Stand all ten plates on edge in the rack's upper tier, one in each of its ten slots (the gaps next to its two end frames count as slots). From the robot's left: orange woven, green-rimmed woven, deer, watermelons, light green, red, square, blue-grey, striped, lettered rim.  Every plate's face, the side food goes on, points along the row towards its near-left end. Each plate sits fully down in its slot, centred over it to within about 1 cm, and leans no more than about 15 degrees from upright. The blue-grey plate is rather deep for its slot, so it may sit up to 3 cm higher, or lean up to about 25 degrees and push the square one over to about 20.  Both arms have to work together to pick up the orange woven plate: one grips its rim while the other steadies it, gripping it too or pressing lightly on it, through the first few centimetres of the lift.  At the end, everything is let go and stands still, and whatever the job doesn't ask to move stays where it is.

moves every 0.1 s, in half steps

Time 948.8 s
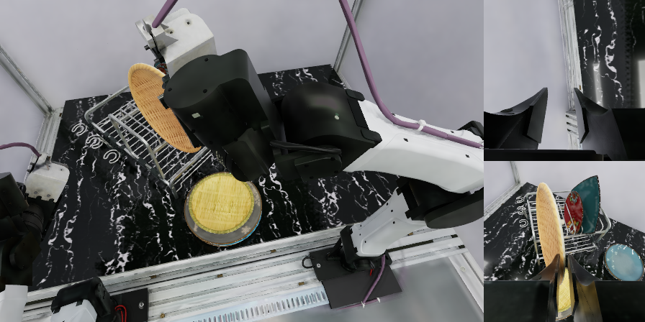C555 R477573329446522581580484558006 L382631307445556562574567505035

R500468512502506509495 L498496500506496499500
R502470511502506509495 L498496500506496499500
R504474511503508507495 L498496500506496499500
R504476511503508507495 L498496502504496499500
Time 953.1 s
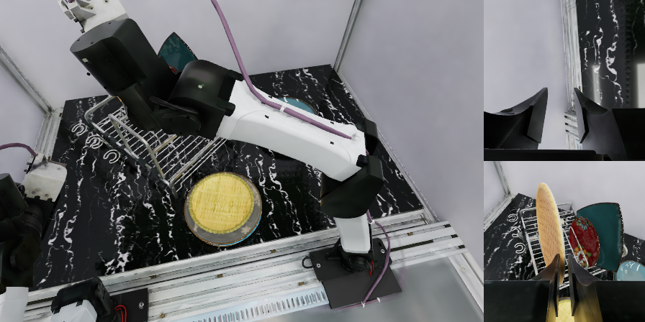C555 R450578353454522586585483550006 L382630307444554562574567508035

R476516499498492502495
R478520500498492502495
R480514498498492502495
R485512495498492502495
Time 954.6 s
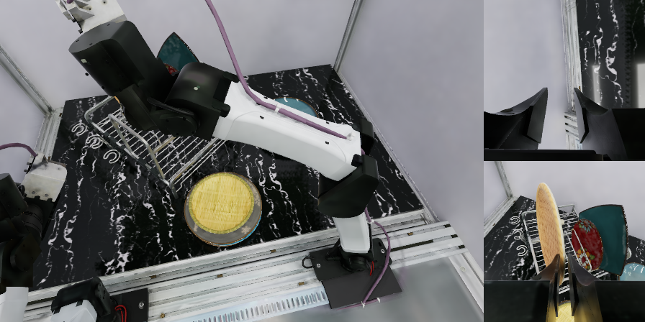C555 R448578354453521586585484551006 L382630307444554562574567508035

R491516494498494498495
R493514494498494498495
R495512495
R499502496
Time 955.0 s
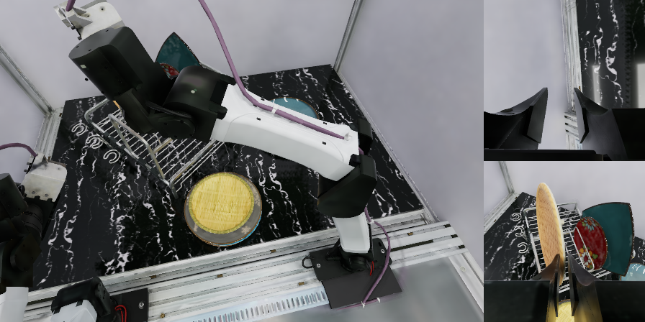C555 R447581354451523584583483552006 L382630307444554562574567508035

R500496498
R500496498
R500496498
R500496498
R502496498
R502496498
R502496498
R502496498
R501500494
R502502488502500498495
R505502487
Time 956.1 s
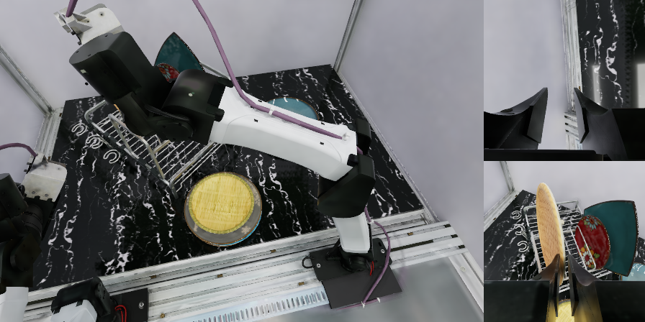C555 R446583354451524584583482553006 L382630307444554562574567508035

R508496483506500499495
R510492482508500502495
R514482480508500502495
R517468475509502506495
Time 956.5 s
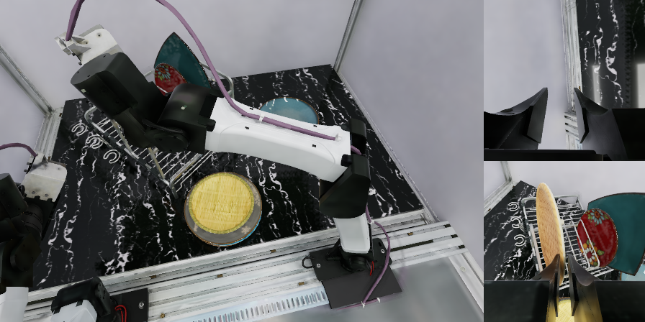C555 R444590353452526583581477554006 L382630307444554562574567508035

R521456476511502508495
R525456479511504508495
R523460478511504506495
R521464478511504506495
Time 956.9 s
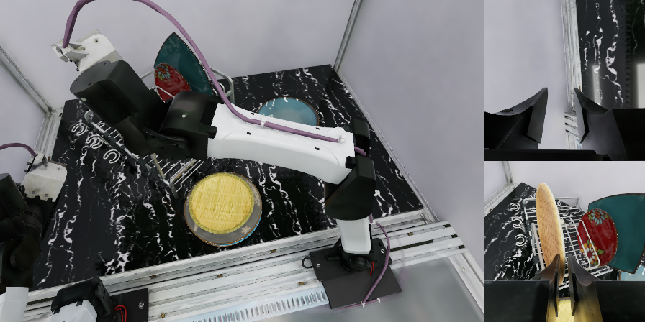C555 R444590350451524584581476554006 L382630307444554562574567508035

R521466478509504506495
R519468477509502504495
R517464477509502506495
R519464479509502506495
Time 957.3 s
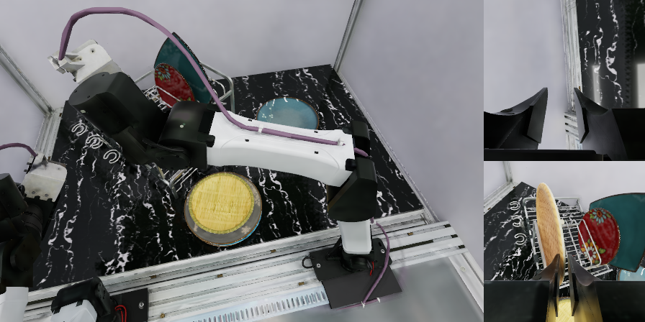C555 R444591348451522584580473554006 L382630307444554562574567508035

R517464477509502506495
R517464477511502504495
R515464475509502506495
R514466472509500506495
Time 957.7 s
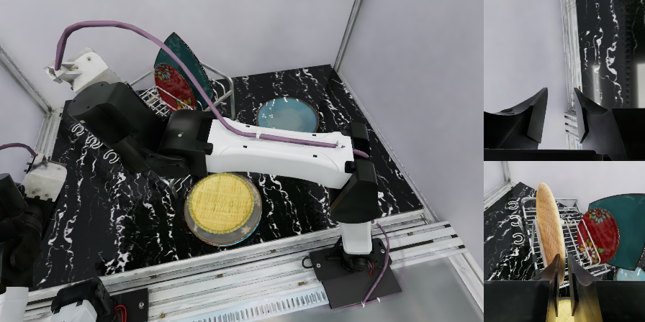C555 R444592347452520585580470552006 L382630307444554562574567508035

R512466472509498506495
R510468471507498506495
R506468471507498506495
R504468468507496506495
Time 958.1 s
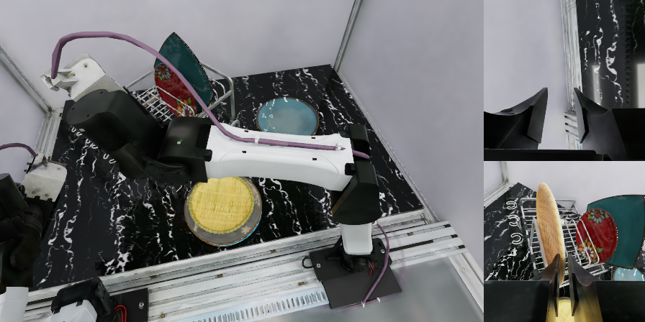C555 R444592345452518586579467551006 L382630307444554562574567508035

R502470468507496506495
R501476465507494504495
R499478463507494504495
R499478465505494503495
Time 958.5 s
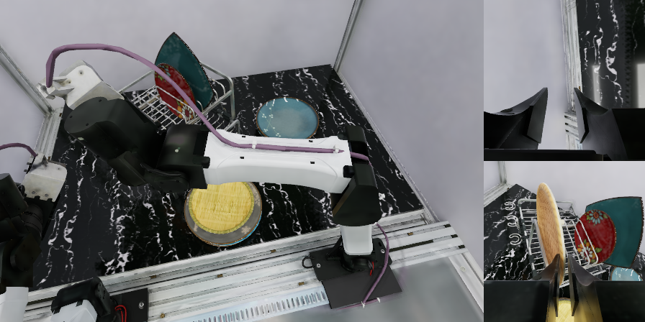C555 R443592344453516587579464549006 L382630307444554562574567508035

R497480463505492503495
R495484462503492505495
R493486464503492505495
R493490464501492504495
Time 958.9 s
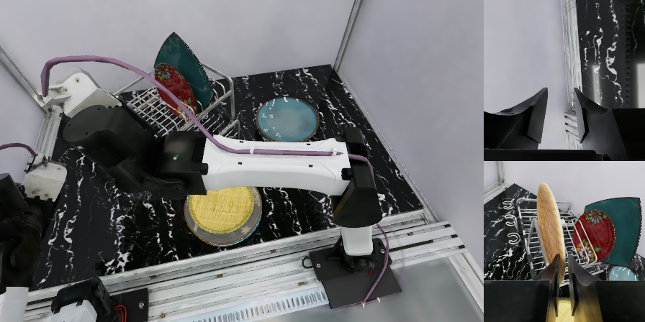C555 R443592343454514588579461548006 L382630307444554562574567508035

R492494468501494504495
R492496468499494504495
R490502469499494504495
R488506469497494504495
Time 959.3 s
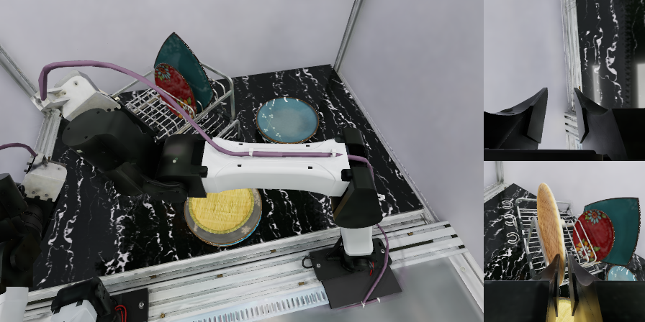C555 R443593342454514588579460547006 L382630307444554562574567508035

R488510471497494504495
R485514472497496504495
R483520474
R481522474498496502495
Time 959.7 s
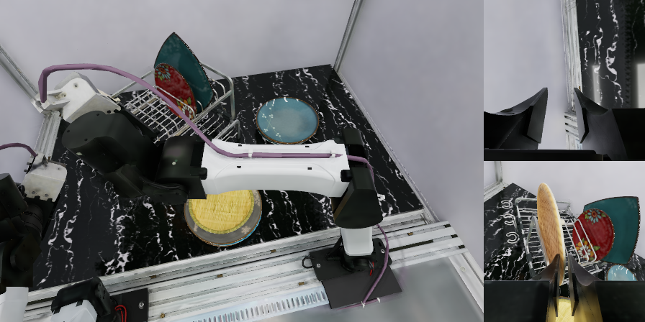C555 R444593342455513588579460547006 L382630307444554562574567508035

R478526477496498501495
R476530479496498499495
R476530479
R475526481
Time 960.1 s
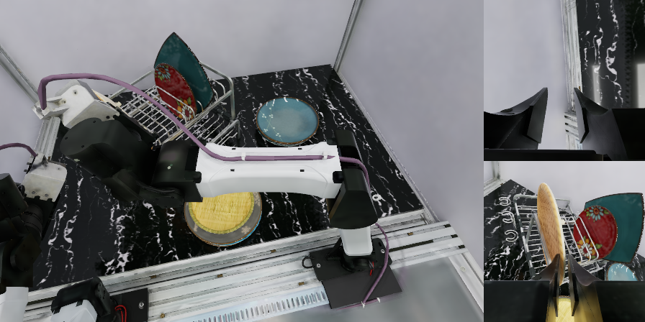C555 R443596342456514589579459545006 L382630307444554562574567508035

R477520483496496501495
R477522483496494501495
R474526487494492501495
R475530491494490501495
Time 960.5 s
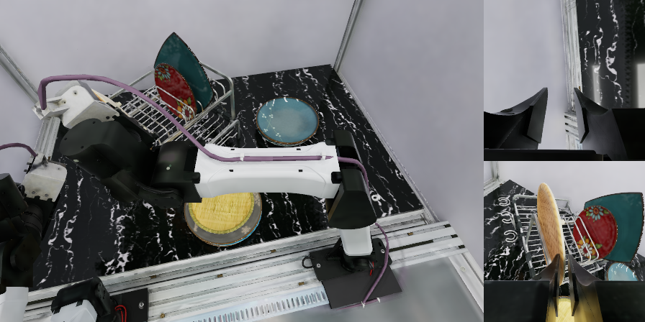C555 R443596342457514589579459545006 L382630307444554562574567508035

R475532493494490501495
R474536497494488501495
R476538499492486500495
R476538497492486500495
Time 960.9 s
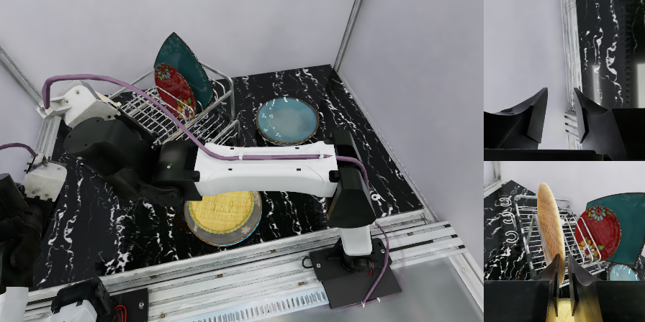C555 R442597344455514588579460546006 L382630307444554562574567508035

R480538498492486498495
R484536497492488498495
R489536496492488498495
R493534496490488498495
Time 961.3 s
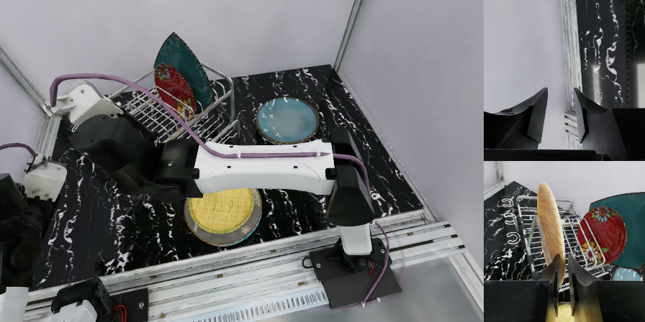C555 R441599346454514588579462548006 L382630307444554562574567508035

R496532497490488498495
R499530496491488496495
R505520495490490498495
R509516496490494498495
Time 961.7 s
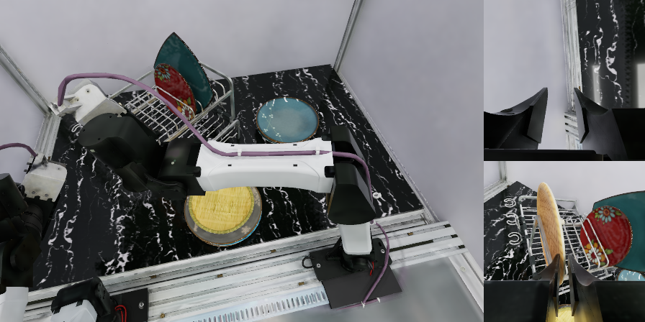C555 R440601347452515586578463550006 L382630307444554562574567508035

R511514496490494498495
R513512497490496500495
R515508499490498500495
R516508499490498500495
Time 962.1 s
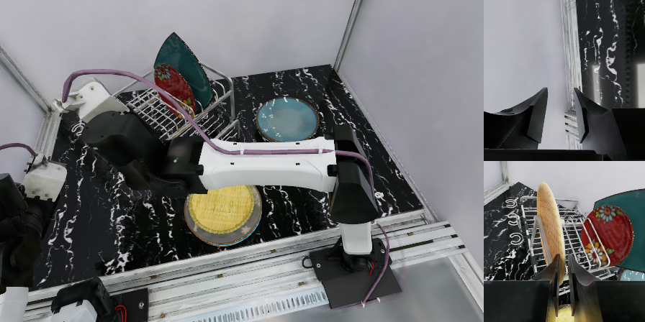C555 R441601348451515586579466551006 L382630307444554562574567508035

R520504502490500500495
R522502504492502500495
R523500507492502500495
R525498507492504500495
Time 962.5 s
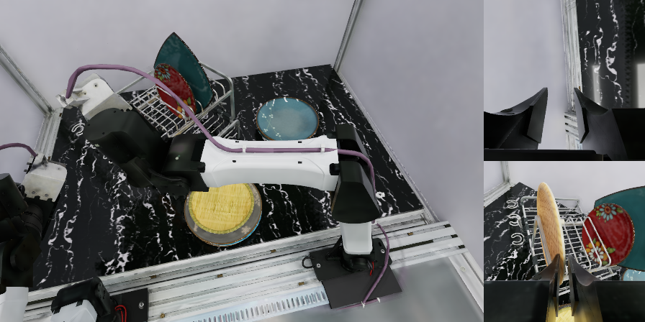C555 R441601348451516586580469551006 L382630307444554562574567508035

R529496510492504500495
R528494512492506500495
R532496513492506498495
R534500515493506496495
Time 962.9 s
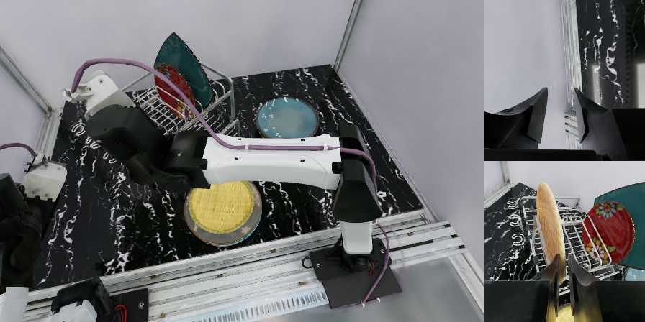C555 R442601349452517586581472551006 L382630307444554562574567508035

R532504513493506493495
R529512510494504489495
R525514505497504487495
R526514503497504487495
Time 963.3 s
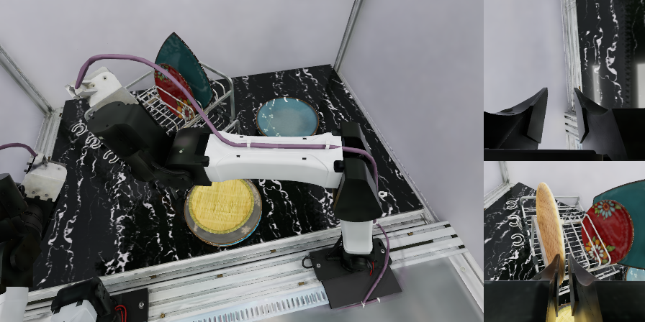C555 R443601350452518586582473551006 L382630307444554562574567508035

R525514505497504487495
R525514505497504487495
R526514503497504487495
R526514503497504487495
R526514503497504487495
R525514505497504487495
R524514503497504487495
R524514503497502487495
R524514503497502485495
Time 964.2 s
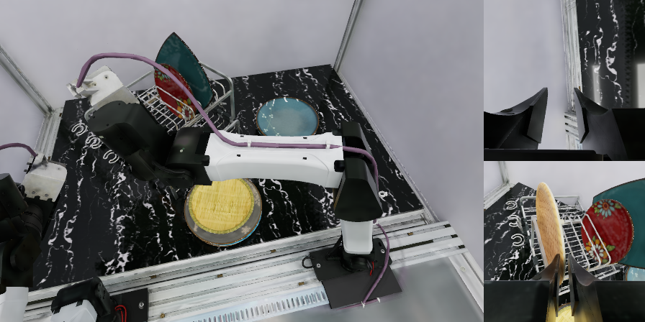C555 R443601350452518586582474551006 L382630307444554562574567508035

R522514502497502485495
R522514500499502485495
R522514500499502485495
R522514500499502485495
R522514500499502485495
R522514500499502485495
R522514500499502485495
R522514500499502485495
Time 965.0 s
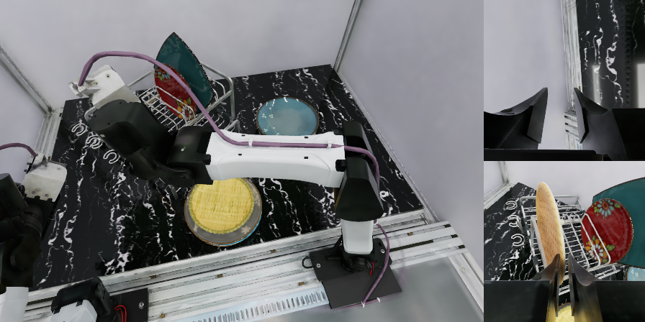C555 R444601350452518586582475551006 L382631307444554562574567508035

R518514500499502485495
R516514501499502485495
R512516502500502488495
R512514502500502488495
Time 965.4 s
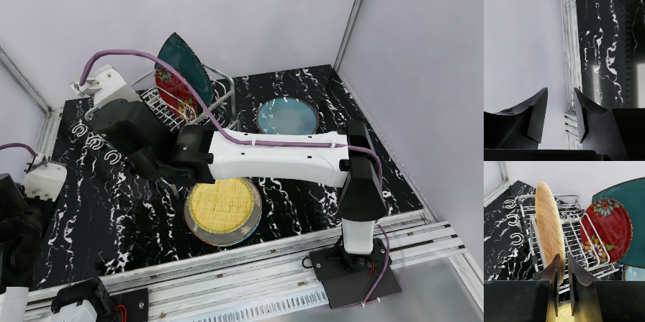C555 R444601350452519586582474551006 L382631307444554562574567508035

R510514502500502488495
R510514502500502488495
R512514502500502488495
R504502501499502496495
R494492501499500506495
R492492498499500506527
R490494498499500504527
R492490490499500504524
R493484484501500506500
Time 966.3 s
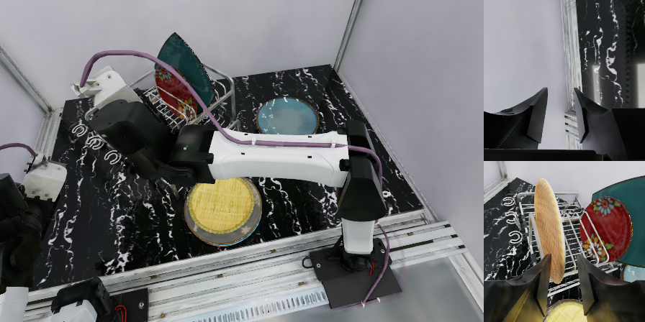C555 R445602350453520586581472551032 L382631307444554562574567508035

R502472462500500508500
R510460443500500510500
R520450420501500506494
R527442408499500504494
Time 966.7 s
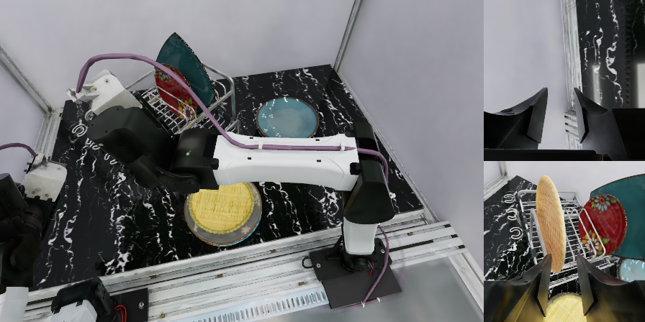C555 R447599344453521586581470551029 L382631307444554562574567508035

R526450422500502502495
R544474444491504504500
R563496464484506509500
R577512471479504512500
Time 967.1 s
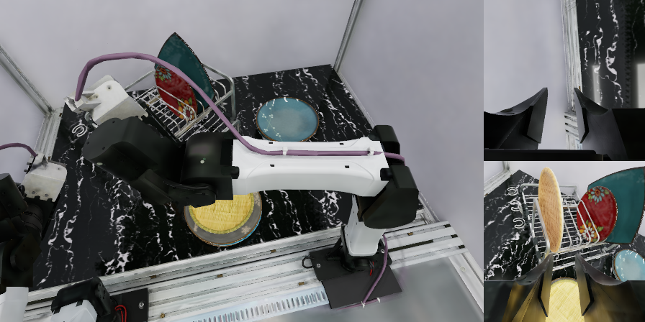C555 R455596336454524585580471552027 L382631307444554562574567508035

R582530480474504515500
R572544486472500517500
R561558492470498518500
R532550492476496516500
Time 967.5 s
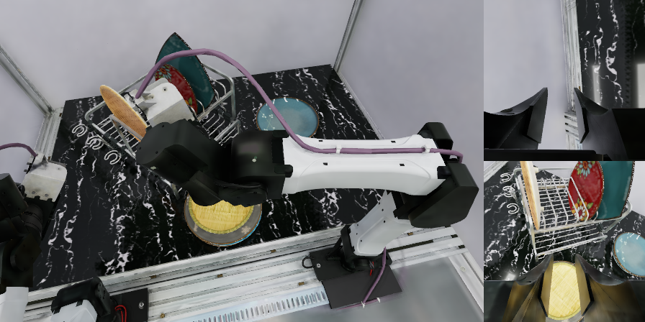C555 R470601334454531583582480553027 L382631307444554562574567508035

R529550500474496517500
R528548502471496521500
R542560504467494522500
R547554508461494529500
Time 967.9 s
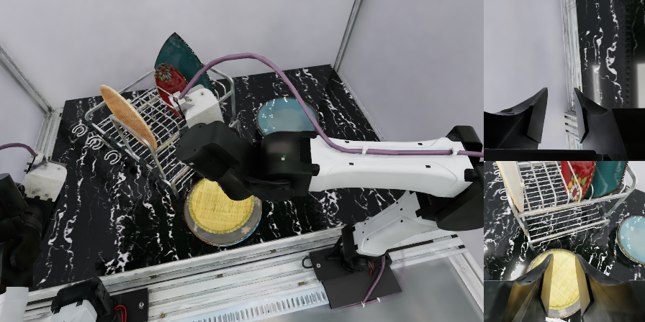C555 R480610337454539580584489554027 L382631307444554562574567508035

R544550505459494532500
R525540499461492531500
R519542496459492532500
R519548496455490532500
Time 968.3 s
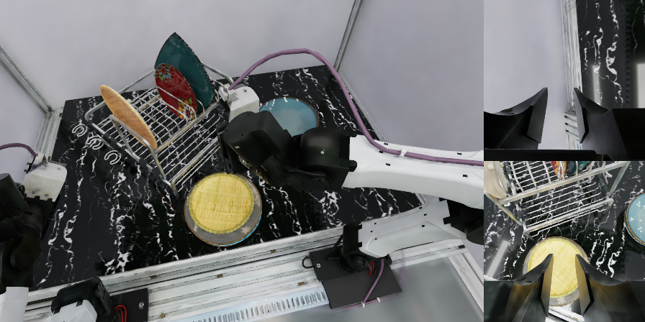C555 R492616339450547573584508553027 L382631307444554562574567508035

R507542493462490527500
R509536494461490531500
R508534491457486532500
R520546494450486533500
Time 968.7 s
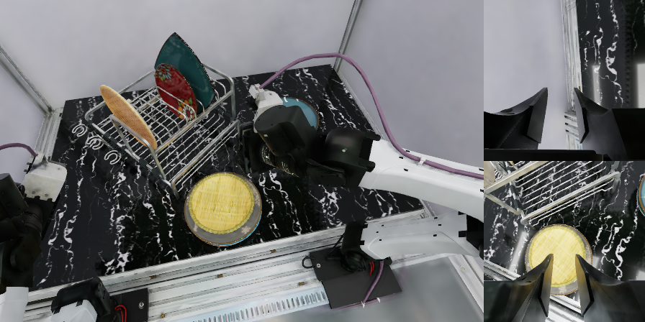C555 R500624341446554564583526549027 L382631307444554562574567508035

R527542499448488536500
R518540491447484538500
R513540486447482538500
R511540486447480538500
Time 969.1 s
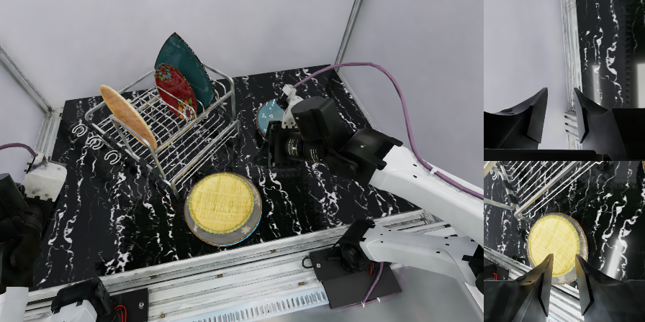C555 R511632344440560553580547537027 L382631307444554562574567508035

R509538486447478538500
R509538487447478540500
R509542487449478541500
R497558483452476537500
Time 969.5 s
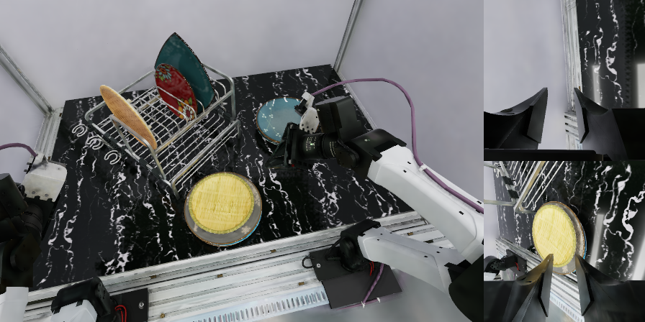C555 R518640345432562538572566521027 L382631307444554562574567508035

R488564481460476535500
R479552483473476531500
R467536489489478526500
R462520498500482520500
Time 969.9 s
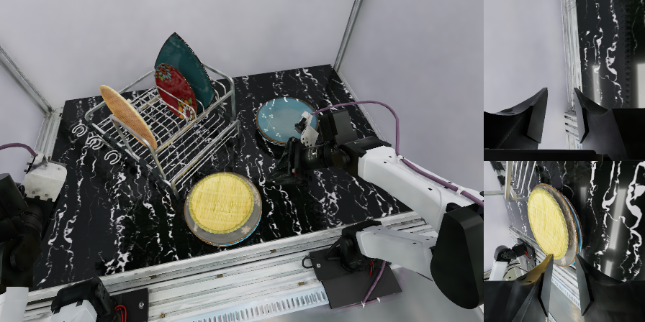C555 R518652341425561524565575510027 L382631307444554562574567508035

R461514502507486518500
R462512505505488513500
R463510503503490513500
R467506503502492511500
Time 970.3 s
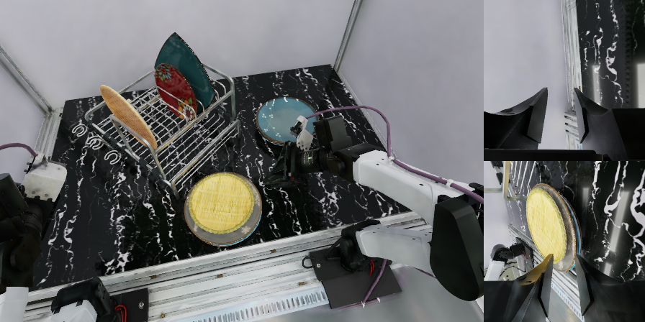C555 R516655341423559523563577514027 L382631307444554562574567508035

R471506502502492511500
R473508503500494508500
R473510503500494508500
R473512501498494508500
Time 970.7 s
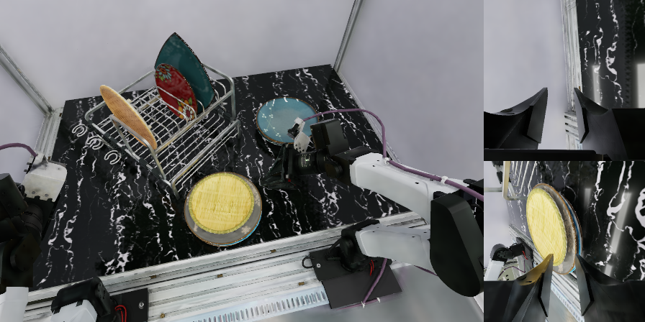C555 R514657341422558523561578515027 L382631307444554562574567508035

R477508501499494506500
R481504504499496506500
R483500505501496506500
R483500503499496506500
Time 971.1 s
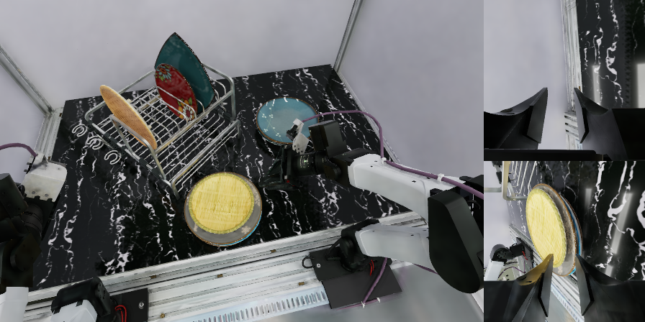C555 R514657341421557523561578515027 L382631307444554562574567508035

R484500501499494504500
R484500501499494504500
R483500503499494504500
R483500503499494504500
R483500503499494504500
R483498503499494504500
R483498503499494504500
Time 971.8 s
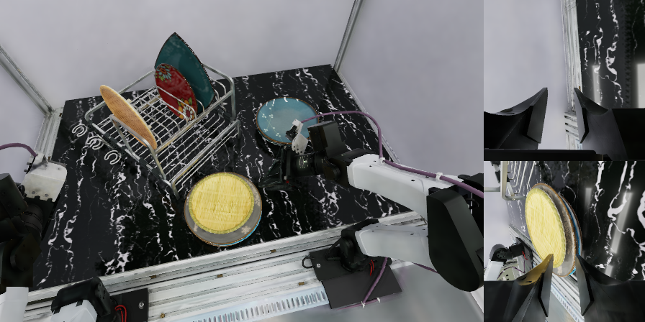C555 R513658341421557522561578514027 L382631307444554562574567508035

R485496503499496504500
R487492505501496506500
R487492505501496506500
R489492504501496504500
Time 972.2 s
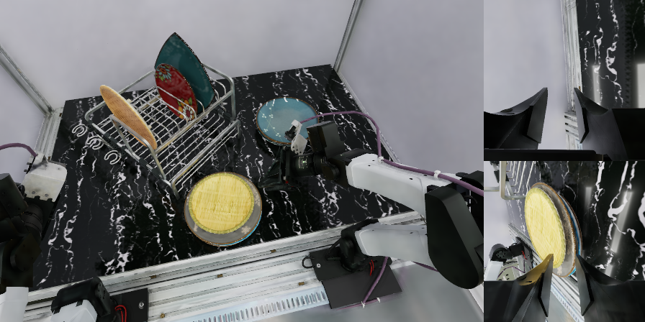C555 R513658341421557522561578515027 L382631307444554562574567508035

R489492504501496504500
R489492504501496504500
R489492502501496504500
R489492502501496504500
R489492504501496504500
R489492504
R489492504501496504500
R489492502
R489492504
R489492502
R483494503503496505500
R477496501505496505500
R475498501505496505500
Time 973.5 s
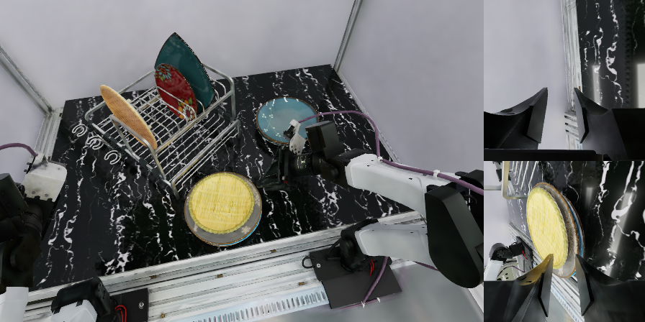C555 R512658341420556522560578517027 L382631307444554562574567508035

R477502501505496505500
R480508500
R482510500504498503500
R480512498
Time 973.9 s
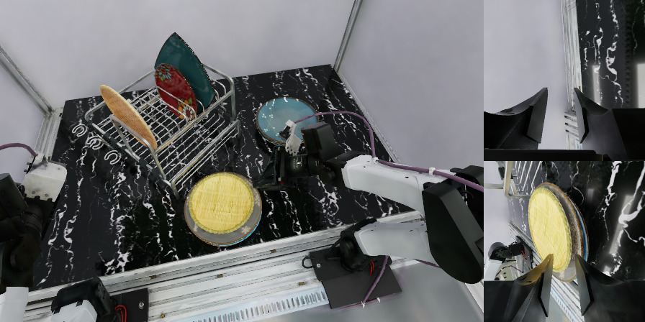C555 R509658341419555522559579519027 L382631307444554562574567508035

R480512500
R482512500
R484512501
R484514501
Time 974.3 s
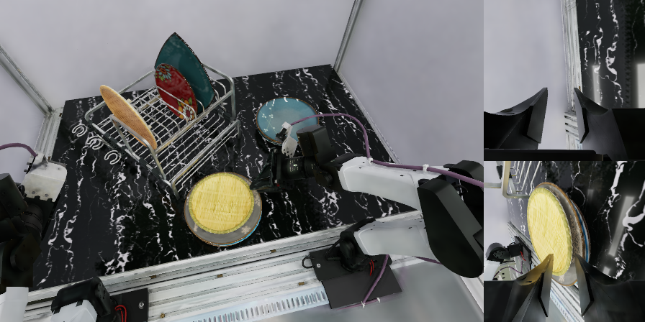C555 R507660340419555522559578520027 L382631307444554562574567508035

R485514501
R484514501
R482512500
R482510500501500504500
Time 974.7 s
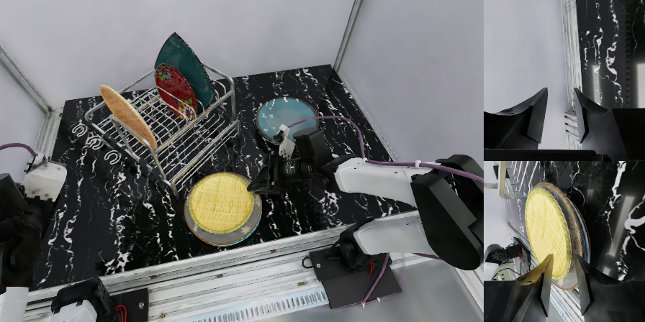C555 R505662340419555522559578520027 L382631307444554562574567508035

R482510498501500506500
R482512498500500508500
R482510500498500508500
R478506500498500508500
